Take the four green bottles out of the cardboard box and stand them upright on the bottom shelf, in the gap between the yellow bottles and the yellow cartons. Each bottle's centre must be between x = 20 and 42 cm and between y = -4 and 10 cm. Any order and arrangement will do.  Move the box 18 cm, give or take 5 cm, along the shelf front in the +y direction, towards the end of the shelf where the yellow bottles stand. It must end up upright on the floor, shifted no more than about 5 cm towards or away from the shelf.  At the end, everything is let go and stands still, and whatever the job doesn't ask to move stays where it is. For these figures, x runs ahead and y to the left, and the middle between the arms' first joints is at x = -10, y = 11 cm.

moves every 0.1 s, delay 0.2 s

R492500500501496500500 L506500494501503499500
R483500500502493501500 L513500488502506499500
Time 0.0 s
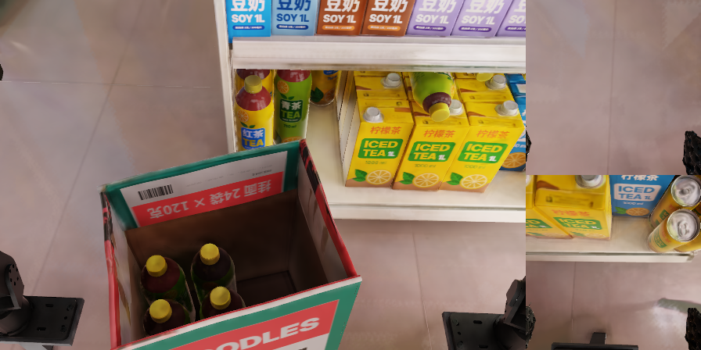C553 R618621360501588547600501496094 L387621393501587549600502495094

R469499499504487502500 L523500478503511497500
R460498498506484503500 L532496471506515496500
R468497498506488503500 L529493476506514496500
R467496499506488504496 L532494474505515495495
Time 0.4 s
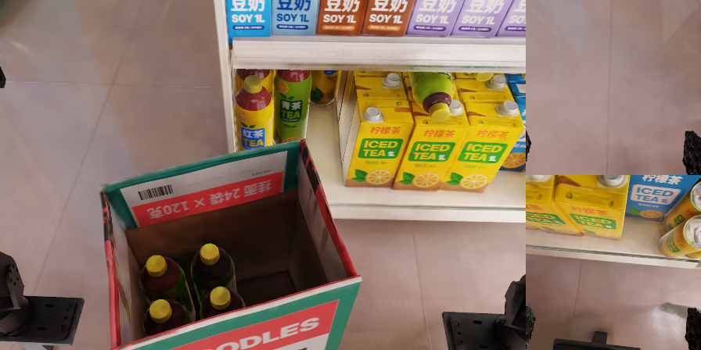C553 R610622360495588547600501510094 L390622388504587549599501490094

R464496501506487504500 L534498472504516495495
R464497501506487504500 L534502472502516495500
R465496500506488504500 L535500467503517494500
R465494500507488504500 L536498466503518494500
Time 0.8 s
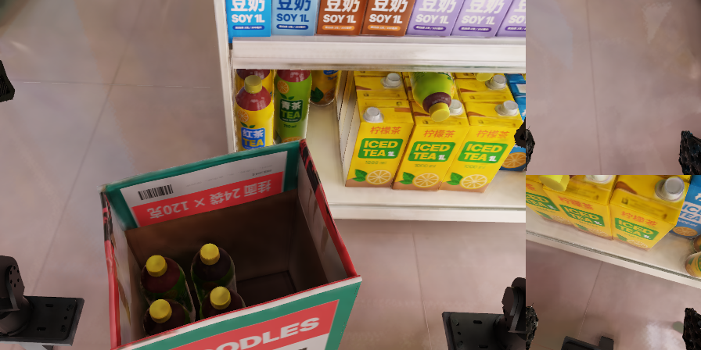C553 R597621359483586549596503529091 L398620381514584553597499476090

R467494501506489504500 L534500467502517494500
R467494502506489504495 L535500465501517494495
R466494503506488505495 L535500464501517494495
R467494503506489504500 L532501466500516494500
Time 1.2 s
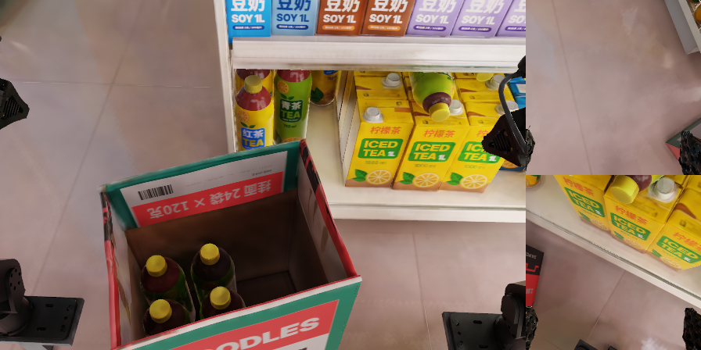C553 R587621358473583548590505543090 L406619373524581554593498463088

R465494503506488504500 L531500464500515494500
R463494503506487504500 L530500463499514494500
R466494504505488504500 L527501465498512494500
R464495505505488505495 L523500466498509495495
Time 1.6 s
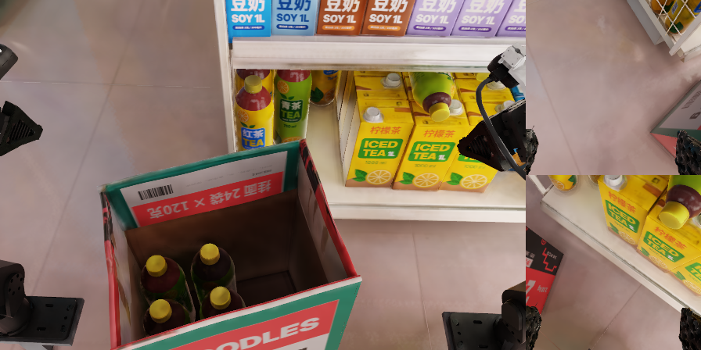C553 R574619356460580545580505560087 L419618361540578549581496442085

R460495505505486505495 L521500467498508496495
R461494504505486505500 L519500470499507496500
R460493503505486505500 L516500473499504497500
R458492502505484506500 L515498475499502496500
